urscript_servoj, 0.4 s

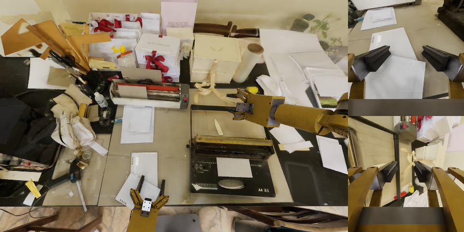R joints -16 56 31 -94 44 89 -27, 631 -222 206, 64 13 -76, 77 -7 64, 43. L joints 75 94 -6 -91 41 96 -78, 372 95 13, 81 -12 -58, -21 -97 -9, 76. Camera 306 34 703, 47 -5 -88, -4 -100 4
servoj([-0.2705, 0.9802, 0.5453, -1.6368, 0.7624, 1.5540, -0.4674]) # right
rq_move(135) # right
servoj([1.3104, 1.6488, -0.1087, -1.5894, 0.7081, 1.6792, -1.3692]) # left
rq_move(43) # left

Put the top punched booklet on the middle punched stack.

rq_move(130) # right
servoj([1.2915, 1.6346, -0.0532, -1.6663, 0.7022, 1.7674, -1.2276]) # left
rq_move(48) # left
